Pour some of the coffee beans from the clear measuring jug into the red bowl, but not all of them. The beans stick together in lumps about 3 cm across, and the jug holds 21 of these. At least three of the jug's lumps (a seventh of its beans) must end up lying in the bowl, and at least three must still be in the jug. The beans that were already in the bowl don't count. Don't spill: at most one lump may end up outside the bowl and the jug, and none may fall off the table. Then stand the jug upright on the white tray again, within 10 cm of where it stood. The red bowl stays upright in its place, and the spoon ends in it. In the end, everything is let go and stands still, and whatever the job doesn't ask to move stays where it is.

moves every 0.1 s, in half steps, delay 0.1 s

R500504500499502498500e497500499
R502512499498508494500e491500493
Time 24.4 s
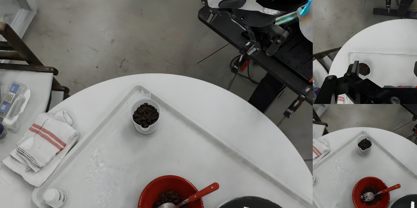C565 R533613339494596527577522439088e621507396

R504526500493520488500e479500485
R504542500490532480500e464500476
R501558502487546473500e449502465
R496568500483558468500e431504457
R486576493481570465500e415508451
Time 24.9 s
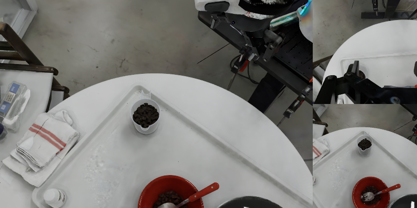C565 R536619339508597522568511428088e617507393

R478582488480580461500e399514449
R469588482480590456500e386522448
R458590483479596455500e375530449
R445594482481602454500e369538454
R429594486481608454500e364548463
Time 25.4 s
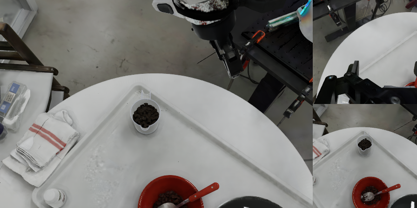C565 R535634338538592495523485404088e601509387

R416596491483610453500e362556474
R405596500483612453500e362564485
R392598512483612453500e365572497
R384600524484612455500e370578506
R380602539484608457500e378582513
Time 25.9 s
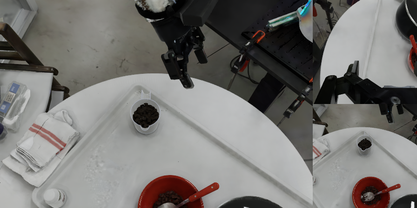C565 R522651338545576452450477417088e579518383

R379602552488604460500e388584522
R383600563489598461500e398584527
R390594569490590465500e411582530
R400588573490580470500e424576531
R414578570491570473500e437570530
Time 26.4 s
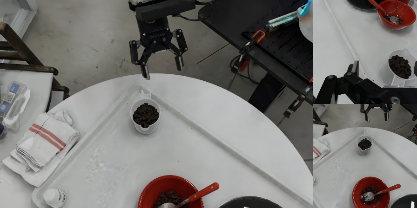C565 R505668348523563426409487461088e562531387

R427566565493560477500e449560528
R443550551492546481500e462548522
R458532535495532487500e475534517
R470514517496518491500e485520511
R479502507497510493500
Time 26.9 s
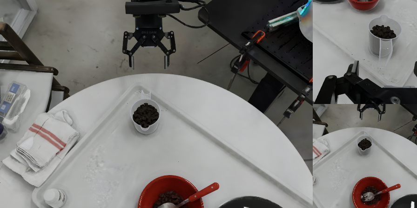C565 R494681360502558419400497496088e553541392

R483496501498506494500
R487494499497506497500
R488496498497504497500
R491496499497504497500
R493496499
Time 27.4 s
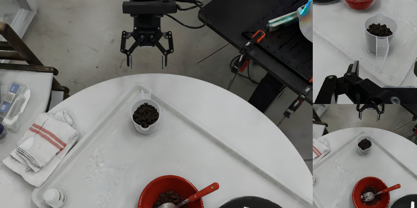C565 R493682361500558419400499499088e553542392

R496496500
R497498499
hold
hold
hold
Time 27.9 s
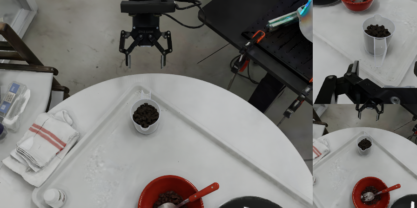C565 R492681361499557418400500501088e552542392

hold
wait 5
R500508489500500500492
R501518476500500500492
R502534452500502500486
R503550434501502502491
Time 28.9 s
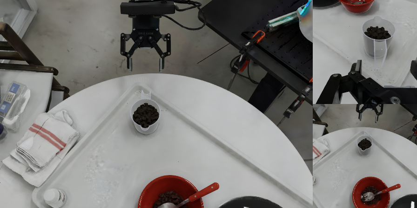C565 R492681358499556417400501501079e552543392

R503550445503500503494
R504552451505498502492
R500548457507498501492
R497540467508498503486
R495534472506498504492
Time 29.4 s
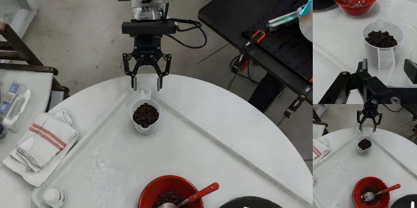C565 R492688348499554416400502503062e549547389

R498526484506498504494
R498520494506498504500
R499516503508498503460
R500514504508498503460
R502512504506498504460
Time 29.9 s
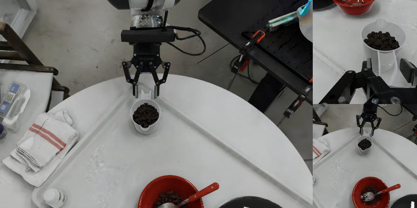C565 R492690345499554416400502503046e548549388

R502512504506498504460
R503510501506498504468
R503508501505498502476
R503508501505498502476
R503508501505500502476
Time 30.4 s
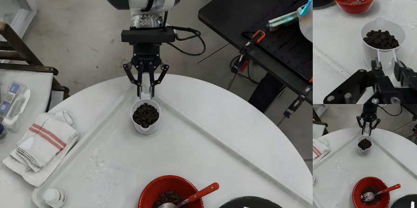C565 R492691345498555417400501502025e549549387

R503508501
R503508501
R503508503
R503508503
R503496503
R503482503
R504448498507496501490
R502416495509494501490
R498384475515482500490
R499364455522470500490
R498370436528460499490
R494384422530456500490
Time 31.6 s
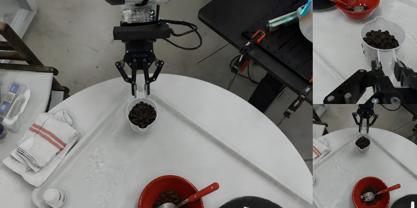C565 R489679340505560420400498492025e553542384

R493412419529456503490
R490436422529458503490
R493462451522470502490
R489474453522470502490
R487476451523468504490
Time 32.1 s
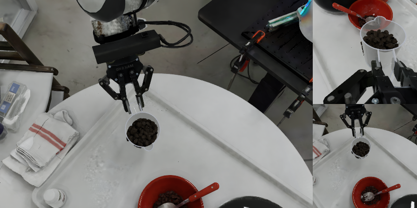C565 R486665323522572434406498466025e560536375

R487482464519472503490
R487486447521470504490
R488490438524466505490
R492494454520472502490
R492496443522470506490
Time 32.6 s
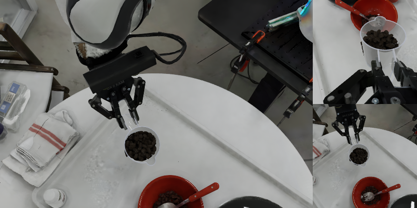C565 R484662312527581448414496449025e561538368

R491498441525468507490
R491498458521474504490
R493500455523476508490
R493504462523478508490
R494504466523480510490
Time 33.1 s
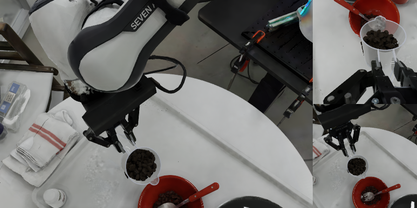C565 R483662300529588462424496435025e561542360

R495504476518484508490
R494504481519488509490
R494506490519490509490
R491506495518492512490
R493506494518494512490
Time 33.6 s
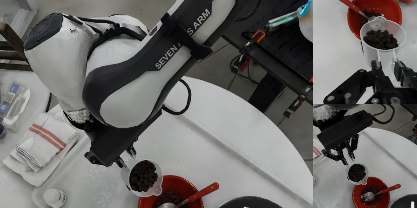C565 R483663293526592472432498427025e563545354

R493504494515494511490
R495502498515496509490
R496504500515498511490
R495506504519498514490
R497504508515500511490
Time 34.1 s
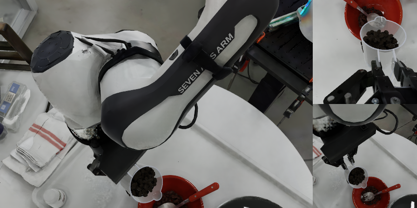C565 R483664289521595479434498424025e565545351

R500502511513500505490
R500500515510500503490
R498498520507502501490
R496496521507502501490
R497496519507502501490
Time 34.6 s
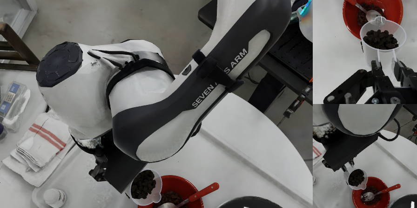C565 R484665288518597482435498424025e566546349

R500496515
R504496509
R506496504
R507496501
R507496501
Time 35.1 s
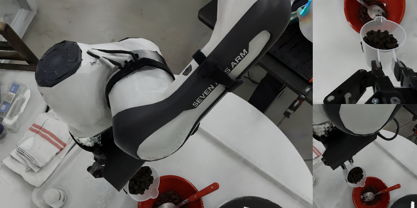C565 R482665290517597485435499424025e566546349

R505496502
R504496505
R504496505
R503494503
R504494500
R504494500
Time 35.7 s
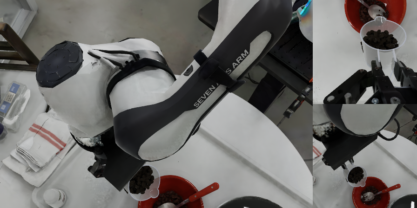C565 R483665290517597485434500425025e566545349

R504496500
hold
hold
hold
hold
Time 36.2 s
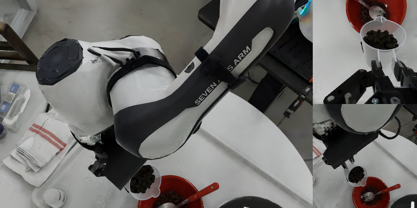C565 R483664291517597485434500425025e567544349

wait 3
R502502495505498507490
R507500491511498515490
R515500485520500527490
R522498480526502537490
R531498474531504544490
R535496475532504545490
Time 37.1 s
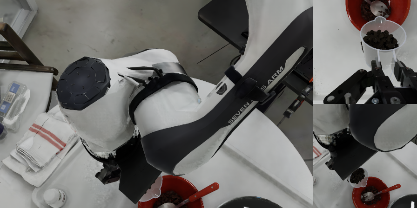C565 R486665289506600495436501423025e573543345

R535496475532504545490
R532494478532504545490
R528494478530504546490
R522496476530502546490
R515500472530502546490
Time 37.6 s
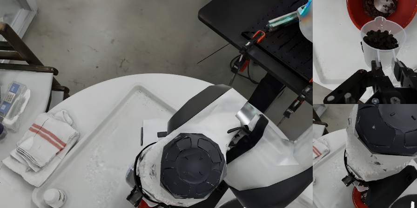C565 R495664284481597518435501424025e589541335

R508506471529500544490
R503510471526500541490
R499510472524500538490
R496506474523500536490
R493500473522498532490
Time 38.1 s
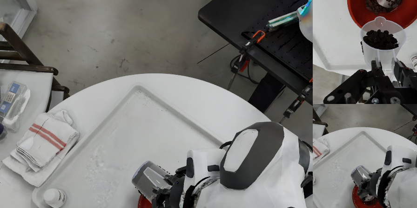C565 R501664281461586533435499424025e603546326

R486498471517498525490
R487498469515498522490
R485498469514498523490
R487496469514498523490
R489498468514498523490
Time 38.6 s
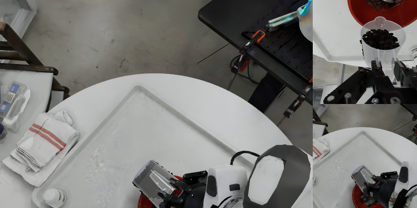C565 R503665279452578541435499424025e610551322

R493500466513498521490
R491500467509496518490
R486500471507496512490
R483498475504496509490
R482498477503498507490
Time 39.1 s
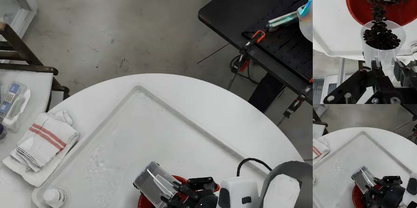C565 R505665278446571545435499424025e614556319

R483496479503498507490
R486498477502498506490
R489502479500498506490
R492504486
R495504493
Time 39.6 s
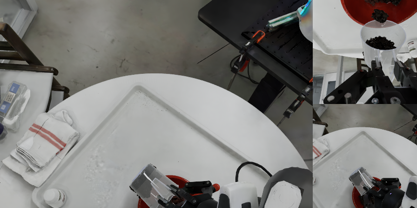C565 R503664276444570545435498424025e614558318

R497502499
hold
hold
hold
hold
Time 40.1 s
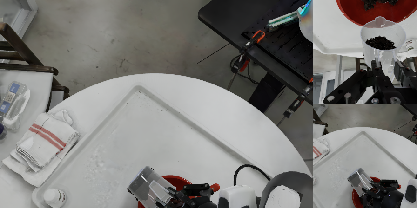C565 R502665275443569545435497424025e614560317

R504500500
R504500500
R504500500
R504500500
R504500500
R504500500
R504500500
R504500500
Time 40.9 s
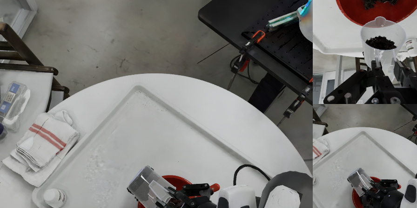C565 R502664275443569545435497424025e614560317

R504500500
R505500502
R505500502
R503502503
R503502503
R504504505
R503502503
R502502504
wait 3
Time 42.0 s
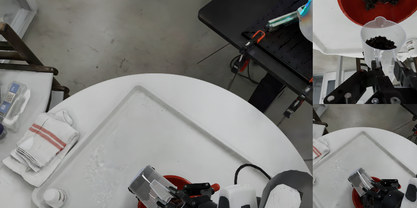C565 R503665275444569545435497424025e613558318

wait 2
R493500505494498492490
R485498511487498484490
R475498519477498470490
R463498526469498461490
R458496530463498457490
R456492531459498454490
R462494529459498454490
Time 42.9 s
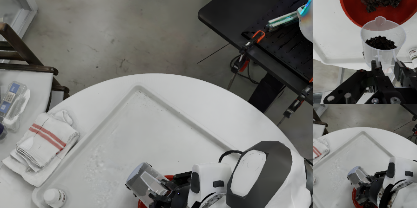C565 R498665280458583536434499425025e604551323

R468496526459498454490
R470500523458498457490
R470504523459498458490
R470508523461498458490
R469510524462498459490
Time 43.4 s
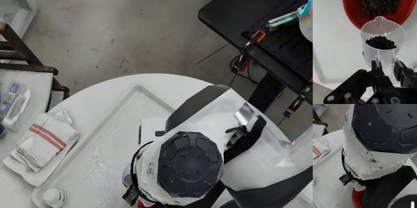C565 R492663285484598513433499425025e587541336

R470512523464498459490
R470512521463500457490
R471510518465500456490
R468510517465500456490
R468506528464506459490
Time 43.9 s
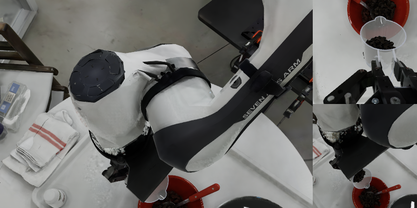C565 R488662289511599489433499425025e573540348

R468506539464514461490
R470514560466524464490
R475518577468530465490
R482524587471536471490
R489528595473540472490
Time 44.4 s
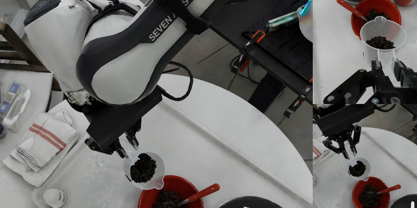C565 R484658298529589465425498434025e563540359

R500528574481532480490
R510526576482532483490
R515522578481536484490
R516520565484532487490
R516524580484536487490
